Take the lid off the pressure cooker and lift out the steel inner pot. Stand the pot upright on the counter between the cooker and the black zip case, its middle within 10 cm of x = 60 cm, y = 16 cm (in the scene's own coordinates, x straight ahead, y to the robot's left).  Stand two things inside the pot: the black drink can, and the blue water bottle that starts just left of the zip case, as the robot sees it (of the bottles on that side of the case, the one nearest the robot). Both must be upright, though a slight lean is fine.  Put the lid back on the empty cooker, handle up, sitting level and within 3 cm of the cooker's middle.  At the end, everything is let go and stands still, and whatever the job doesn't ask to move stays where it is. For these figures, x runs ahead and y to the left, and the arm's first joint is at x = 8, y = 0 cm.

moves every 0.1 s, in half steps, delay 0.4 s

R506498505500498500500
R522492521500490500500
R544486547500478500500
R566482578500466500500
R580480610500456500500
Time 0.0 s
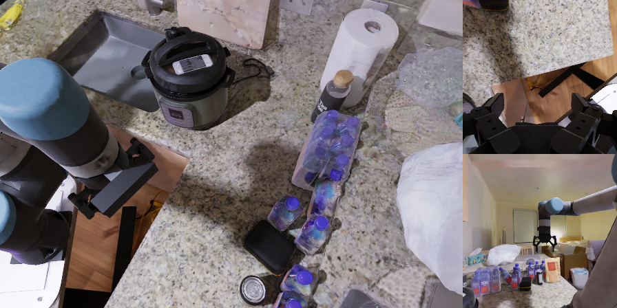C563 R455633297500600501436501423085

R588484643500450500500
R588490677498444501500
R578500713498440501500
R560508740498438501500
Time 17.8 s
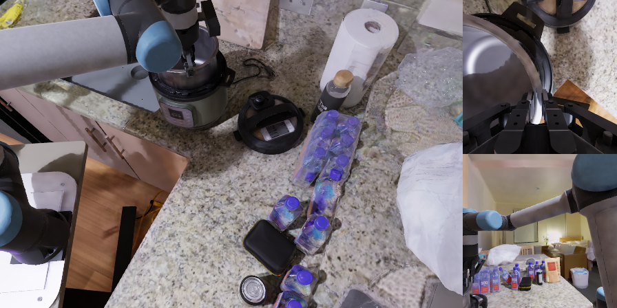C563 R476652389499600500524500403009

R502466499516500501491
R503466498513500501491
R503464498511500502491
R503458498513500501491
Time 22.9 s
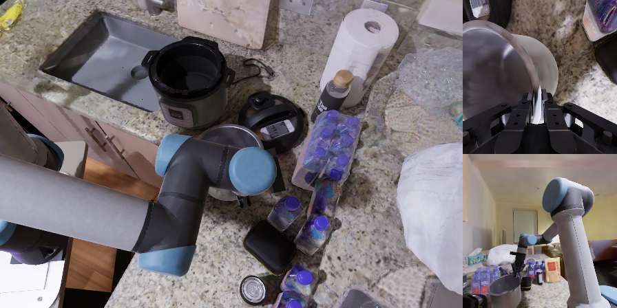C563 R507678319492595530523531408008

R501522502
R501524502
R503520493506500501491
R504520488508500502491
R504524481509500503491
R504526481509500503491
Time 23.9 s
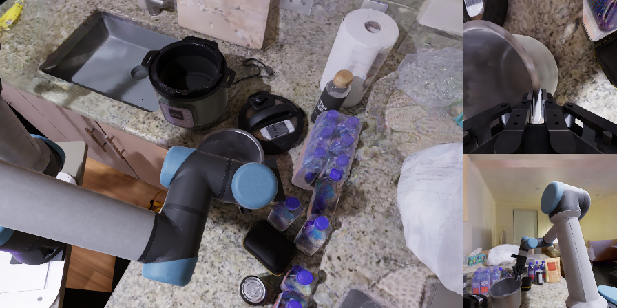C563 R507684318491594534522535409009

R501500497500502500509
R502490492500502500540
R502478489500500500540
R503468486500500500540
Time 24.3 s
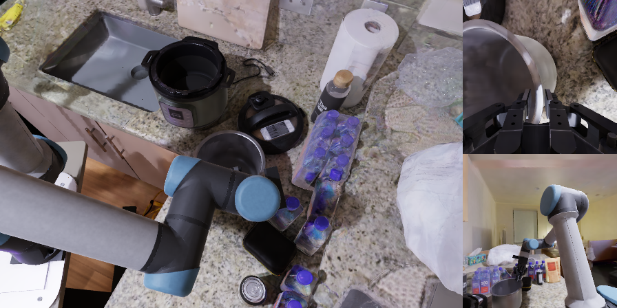C563 R508686316491592537522538410021

R504466485499500498540
R504466485499500498527
R504464485499500498514
R504464485
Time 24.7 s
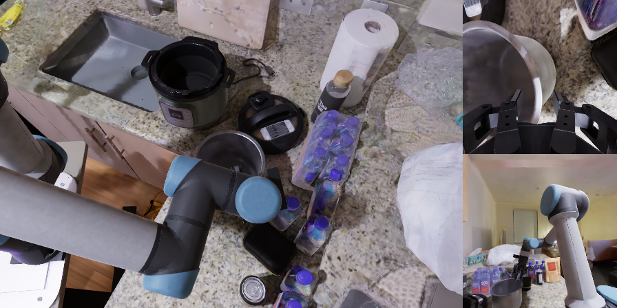C563 R508685315490592537522538410046

R505470487
R503482491
R501490494
R501494497
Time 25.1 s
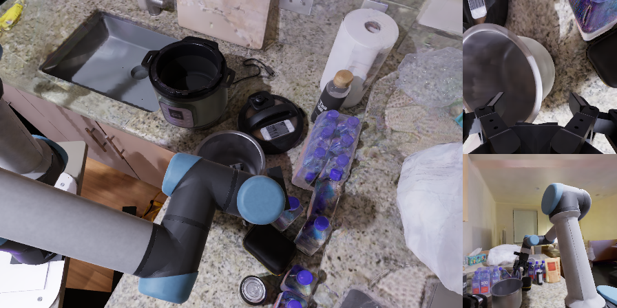C563 R508679313490592537522538410079

R501494497
R501496497
R501496497
R501496497
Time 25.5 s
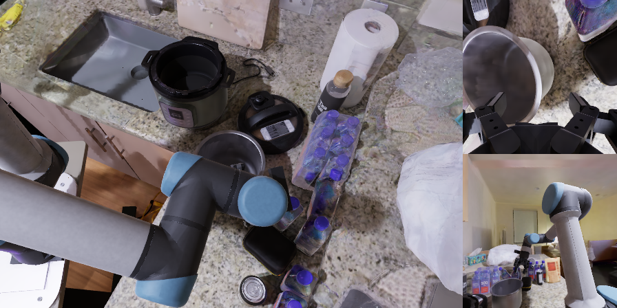C563 R509677312491592537522538410079

hold
hold
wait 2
R502500499
R501502494499494498500
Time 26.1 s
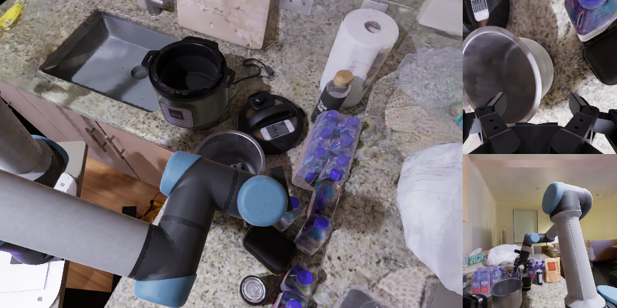C563 R509676312491592537522538410079

R504504488499488496500
R505506482497482492500
R507508475498478489500
R508510470497472488500
R508514465495468486500
R510514462495464486500
R509516457494460485500
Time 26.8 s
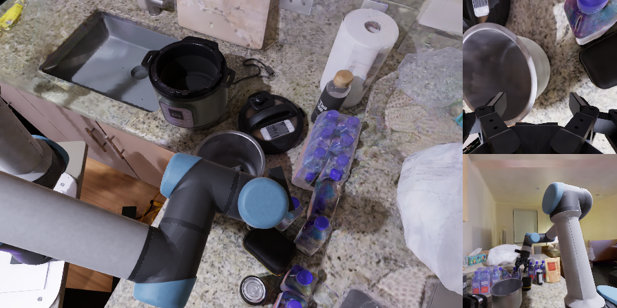C563 R509676309492593535530536412079

R510516452494456485500
R509518450493452483500
R510518447494450485500
R509518446491448484500
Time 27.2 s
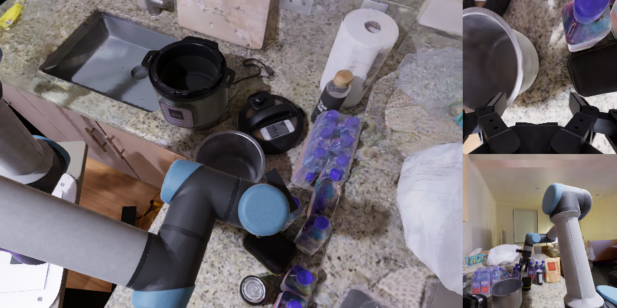C563 R511677303494595531551530419079

R509518443490446485500
R508518441490444485500
R508518441492444488500
R505516441490444490500
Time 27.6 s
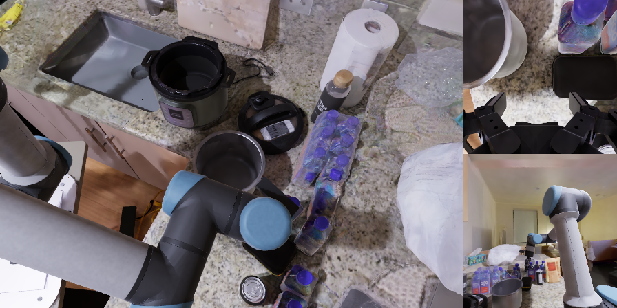C563 R513679293496597525576519438079

R505516441490446490500
R504514442489446491500
R503516444490448492500
R503516447489450495500
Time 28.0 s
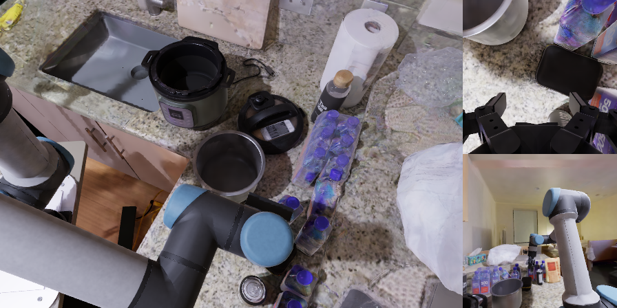C563 R515681283498598518594508468079

R503514447492452496500
R500514451492454498500
R500512454492458498500
R502512460492464498500
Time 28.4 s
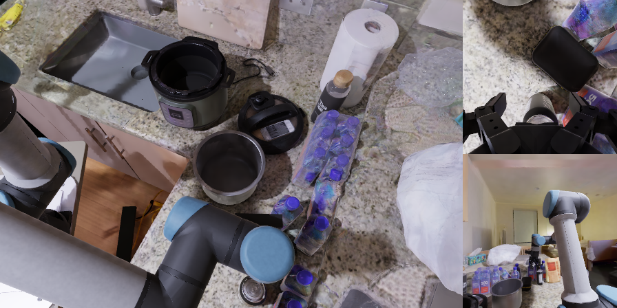C563 R516682272499600510600500501079

R500510464494468499500
R500510471494472499500
R499510477496476501500
R500510483497484499500
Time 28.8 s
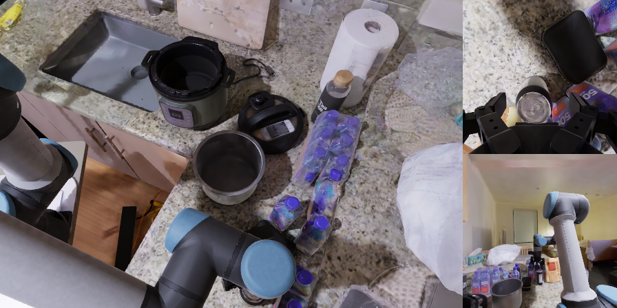C563 R516683263500600504596499530079

R498510489498490501500
R499508496
R497508499
R498508501
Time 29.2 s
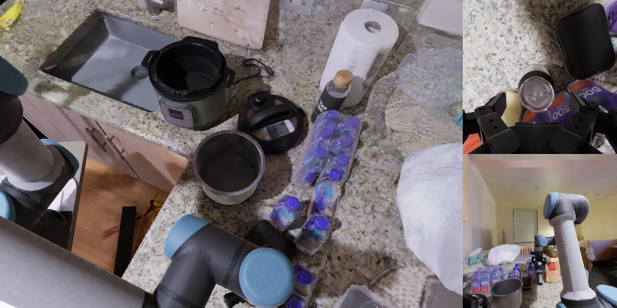C563 R516683258501600500589499546079

R499508503
R499508503
R499506503
hold
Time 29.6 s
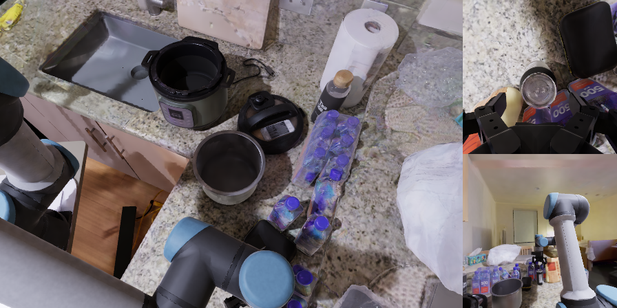C563 R516684257501600499588500548079

hold
hold
R501512502
R501524502
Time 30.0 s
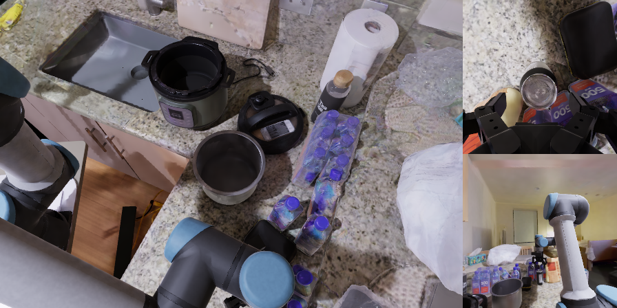C563 R516684257500600500588500548079

R501532502
R499532503
R501528502
R501526502
R501522502
R499522503
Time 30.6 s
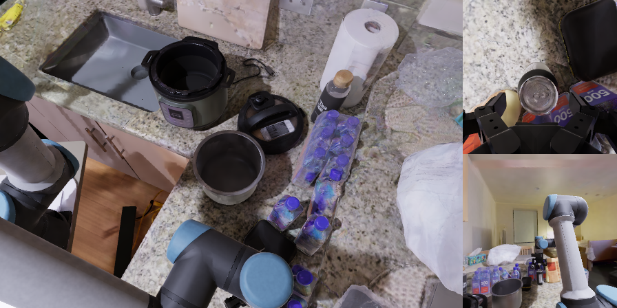C563 R516688257500600500588500548079

R499520503
R499516503
R499512503501500502494
R499510503501500502494
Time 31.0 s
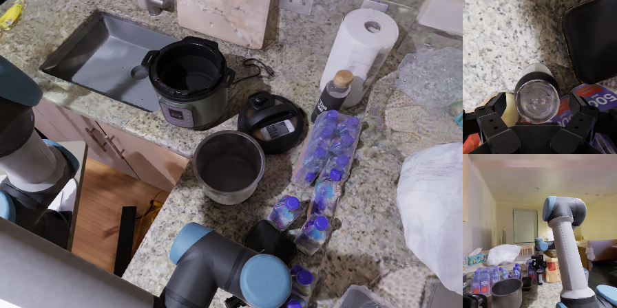C563 R516693257500600500588500548079

R501508502500500500484
R501504502500500500489
R501502502500500500460
R498502501500500500460
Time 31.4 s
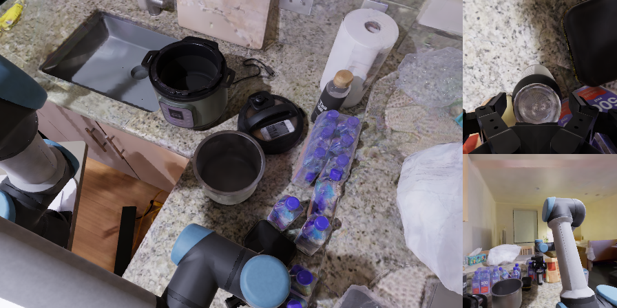C563 R516696257500600500588500548076

R500500500500500500460
R498500501500500500460
R498488501500500500460
R498476501
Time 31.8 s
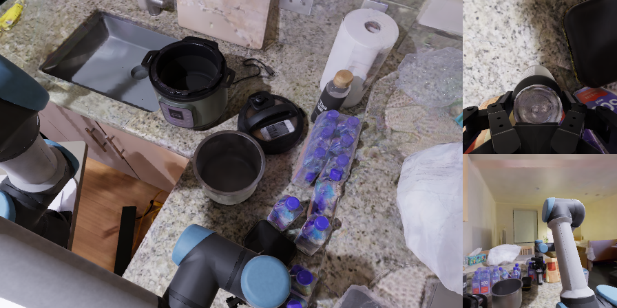C563 R517696257500600500588500548060

R500466500
R503470501
R504480499
R503488498
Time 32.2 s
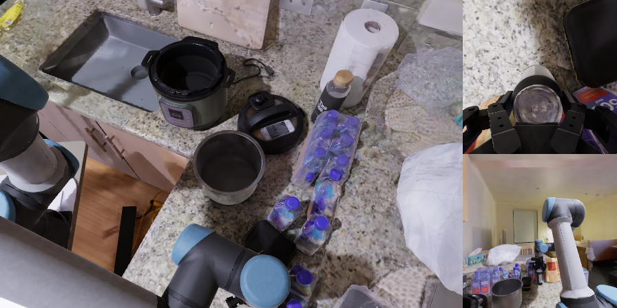C563 R516696257500600500588500548060

R503490498
R503490498
R503490498
R503490498
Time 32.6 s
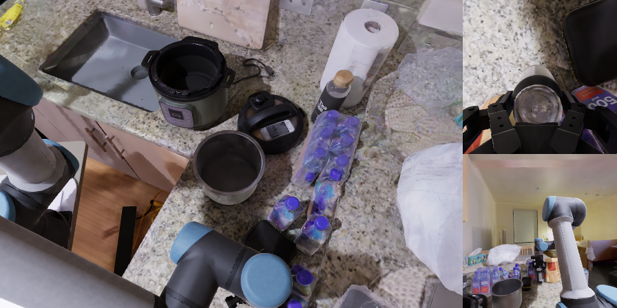C563 R516693257499600500588501548060

R502492499
R502494499
hold
hold
hold
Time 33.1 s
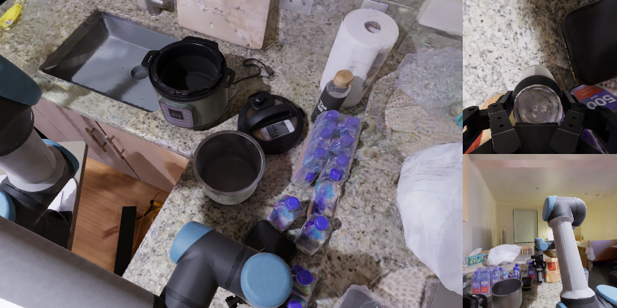C563 R516692257500600500588500548060

hold
R501480512
R504430541
R501370579
R492332605
R480336606
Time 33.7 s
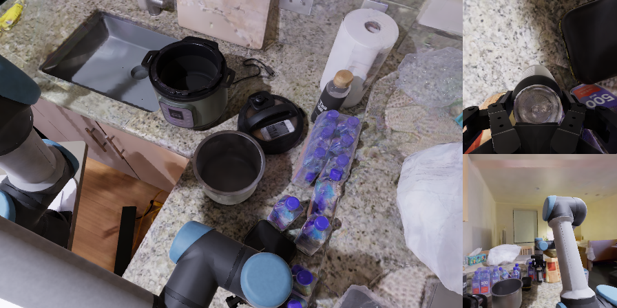C563 R516691257500600500588500548060

R480382577
R488444540
R498486511
hold
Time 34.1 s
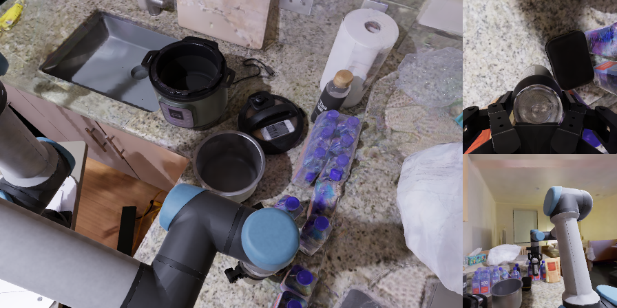C563 R516668271500600500588500548060

hold
hold
hold
R500502532
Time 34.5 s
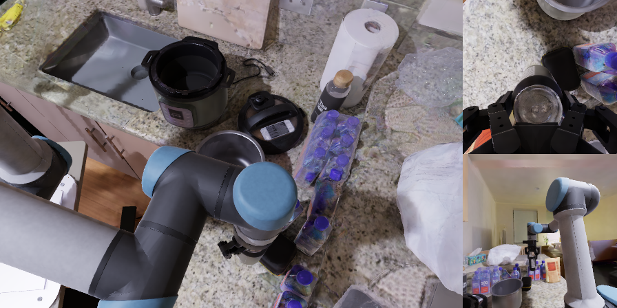C563 R514657278500600500588500548060

R500502607
R491502695
R474502748
R456502739
R460502671
R475500580
R494500519
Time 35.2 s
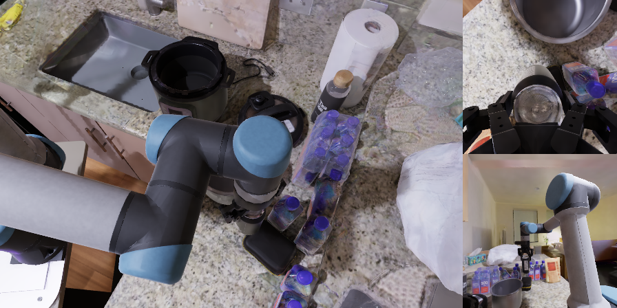C563 R514657295500600500588500548060

hold
hold
hold
R502522499
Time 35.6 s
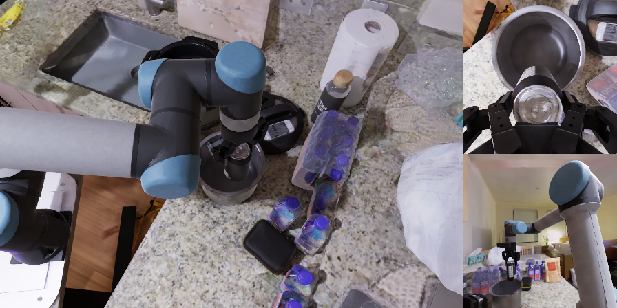C563 R507657329500600500588500548060

R507574500
R509634499
R502672499
R490662500
R487616499
R492558498
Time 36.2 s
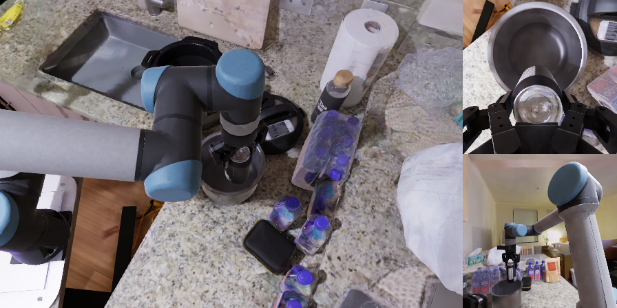C563 R508665329501600500588500548060

R497518499
R498506501
R500506500
R500504500
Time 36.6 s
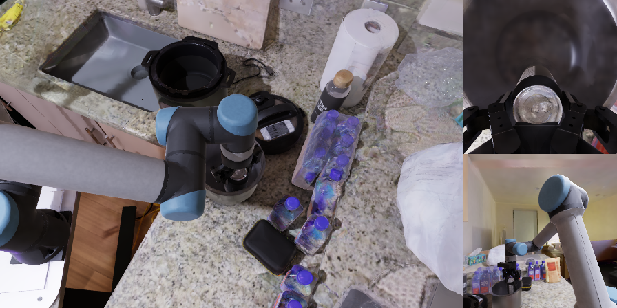C563 R507689329501600500588500548060

R499504498
hold
R500512500
R500522500
R500522500
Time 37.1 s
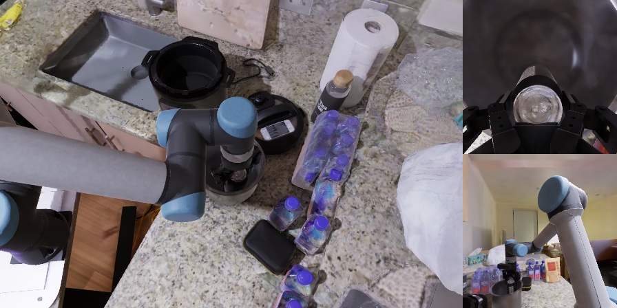C563 R507691329500600500588500548060

R497514499
R498508501501500502514
R498506501
R500504500500500500516
R501502497500500500510
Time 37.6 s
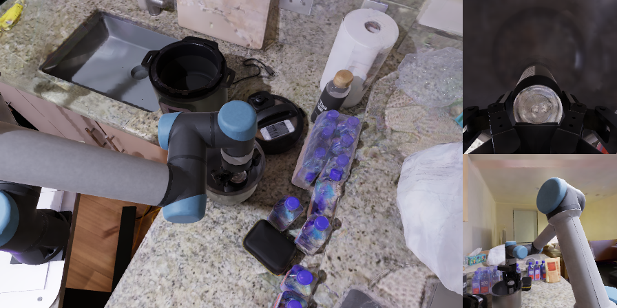C563 R507693329500600500588500548060

R499490498500500500506
R500478500
R500468500
R502464499
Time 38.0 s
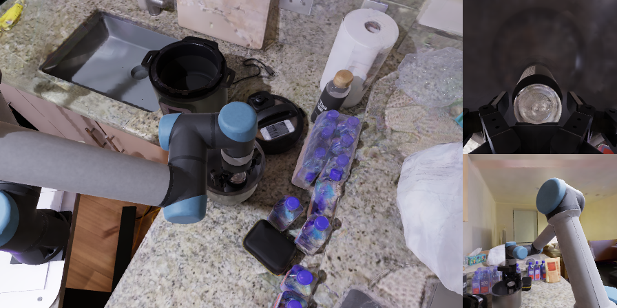C563 R507694329500600500588500548075

R500462500
R502462499
R502462499
R503468501
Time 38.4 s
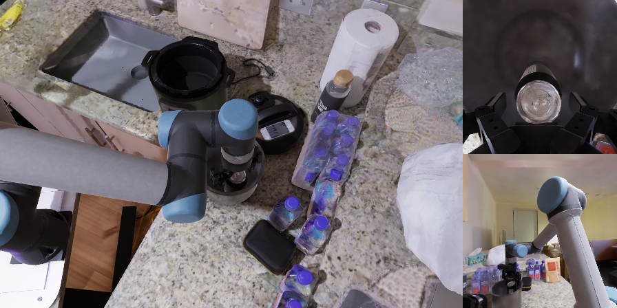C563 R507691329499600500588501548079

R503480501
R500490500
R500494500
R500494500
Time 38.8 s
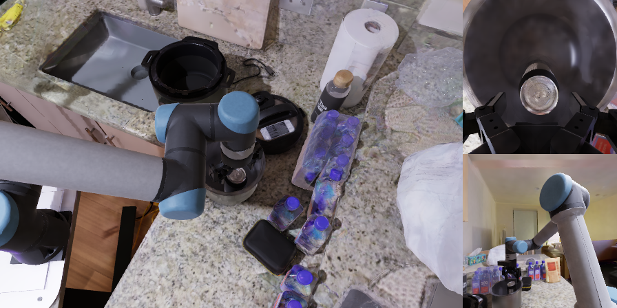C563 R507685329499600500588501548079

hold
hold
hold
hold
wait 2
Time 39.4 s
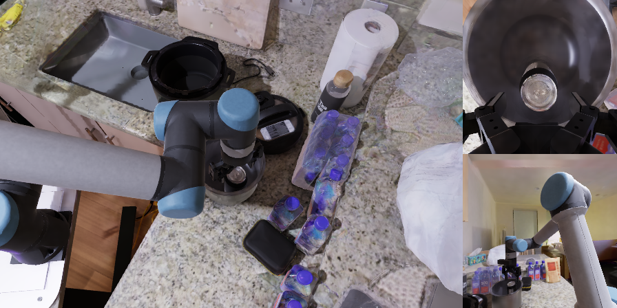C563 R507684329499600500588500548079

R519492492500504500500
R563474469500512500500
R617452437500524500500
R651438409500532500500
R653436395500534500500
R630446399500530500500
R584466425501520502500
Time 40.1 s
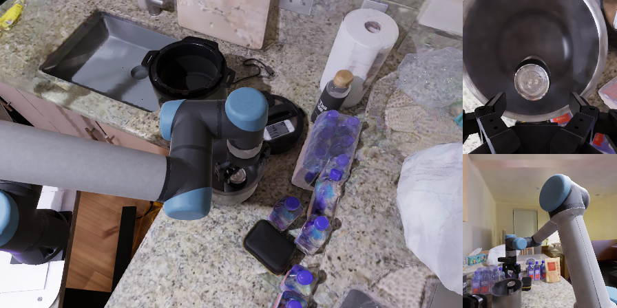C563 R514680325500600500590500544079

R536490463501510502500
R508504490
R499510498
R500508500
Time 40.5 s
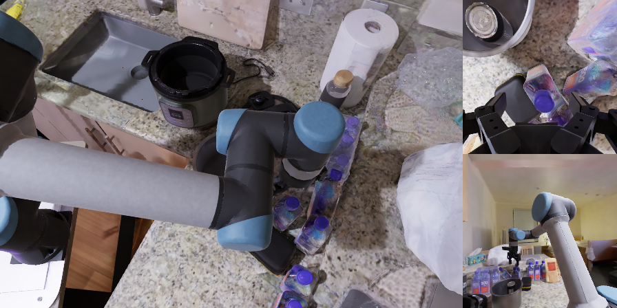C563 R539668308501600500596499526079

R500508500
R500506500
hold
hold
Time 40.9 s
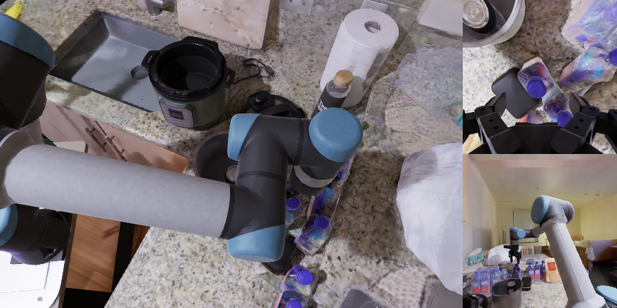C563 R542667305500600500597500524079

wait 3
R499512498500500500470
R499524498500500500470
R499532498500500500473
R499530498500500500489
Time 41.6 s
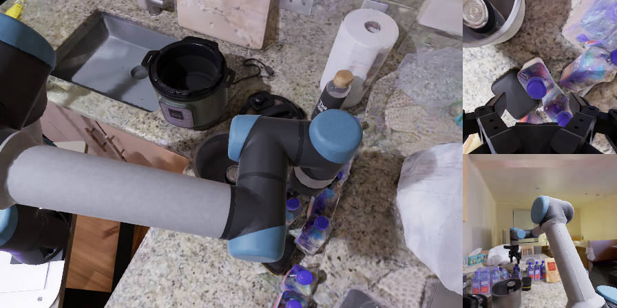C563 R542667305500600500597500524079

R499526498
R499524498
R499522498
R499520498
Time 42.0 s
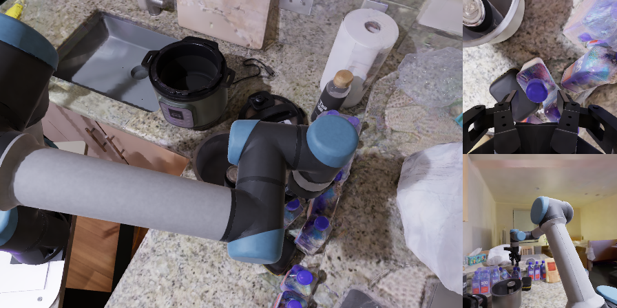C563 R542671305500600500597500524050

R499518498
R500514500
R500512500498500501490
R500510500498500501490
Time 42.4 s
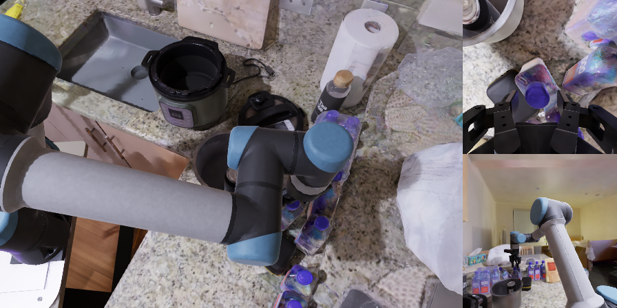C563 R542676305500600500597500523050

R500508500500500500480
R500502500500498500489
R500500500500498500461
R500500500500500500469
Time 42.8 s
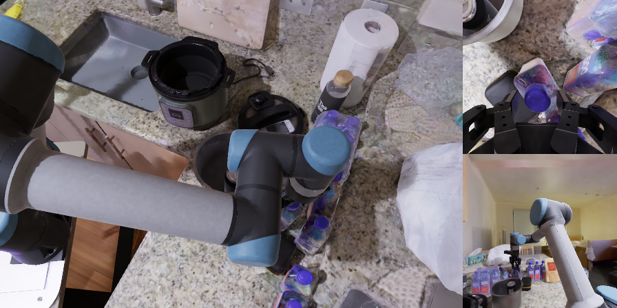C563 R542678305500600500597500523044

R501500502500500500469
R500500500500500500469
R498488501
R498476501
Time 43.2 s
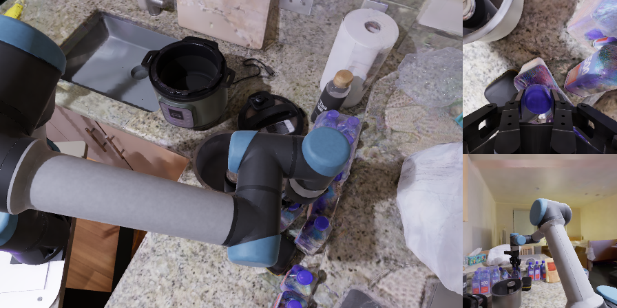C563 R542679305500600500597500524031

R500464500
R503468501
R503476501
R503484501
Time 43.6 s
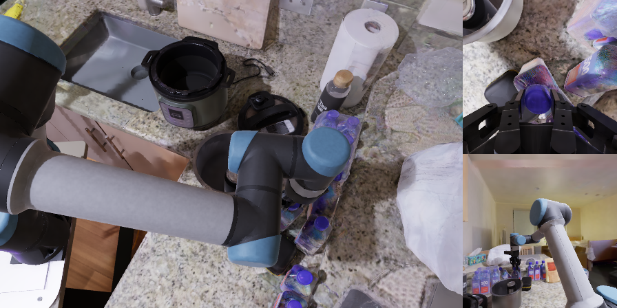C563 R541679305500600500597500523031

R503486501
R503486501
R503486501
R501486502
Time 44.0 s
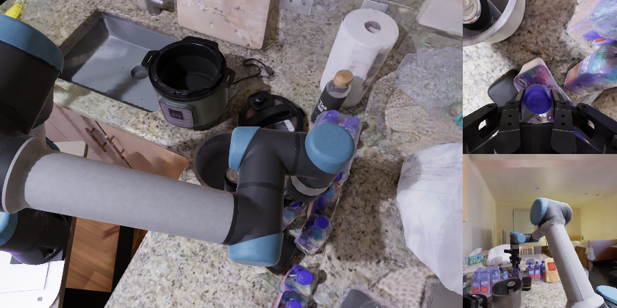C563 R541676305499600500597501523031

R500490500
R500494500
hold
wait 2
R495456511
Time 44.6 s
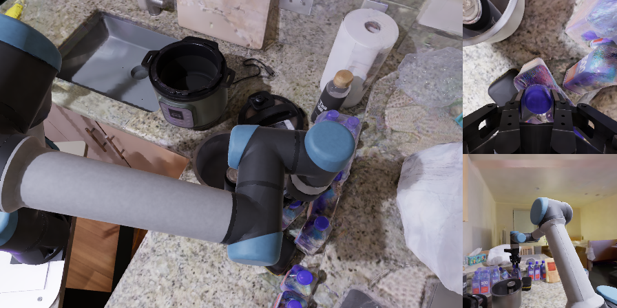C563 R541674305500600500597500523031

R477362533
R450280554
R443294551
R463392528
R488472508
hold
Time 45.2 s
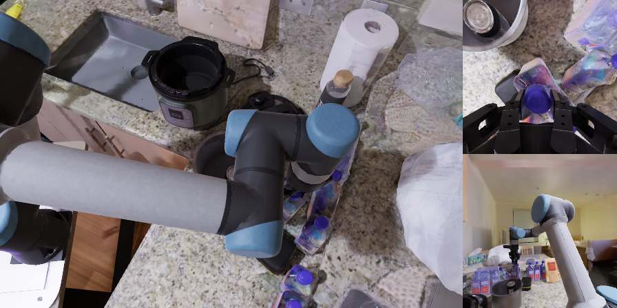C563 R539660308499600500597500524031

hold
hold
R492500510500502500490
R471498539500510500490
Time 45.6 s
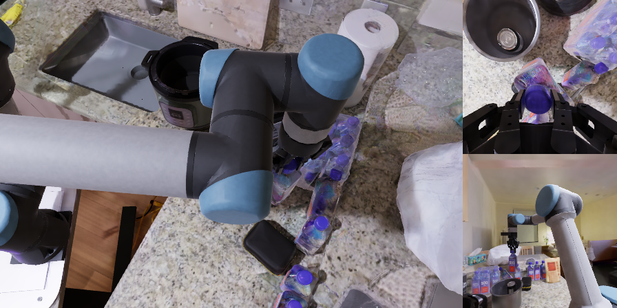C563 R533640313500600500597500524031

R438496576500520500490
R408496607500530500490
R387498619500534500490
R378500615500534500490
R382504600500532500490
R401504578500526500490
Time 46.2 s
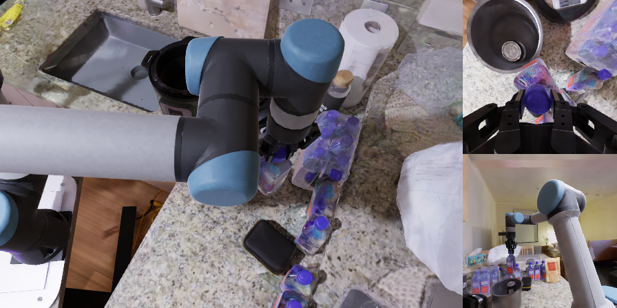C563 R526640322500600500599500516031

R434506548500518500490
R469504522500508500490
R492502506
hold
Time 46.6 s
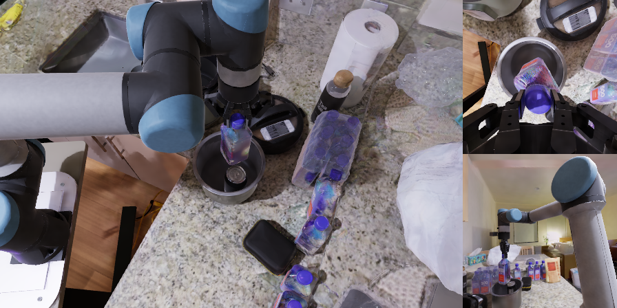C563 R505640342500600500600500495031

hold
hold
R503522501
R508572502
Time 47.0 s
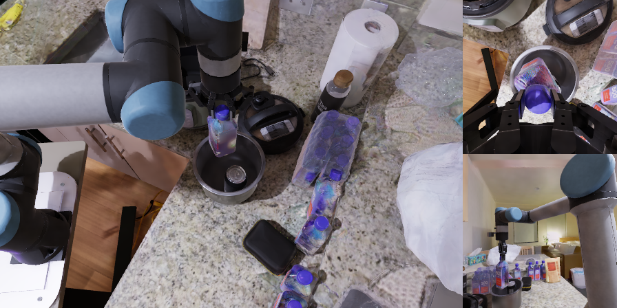C563 R499640346500600500599500489031

R510632500
R503670498
R493664497
R488620496
R493558497
R496520498
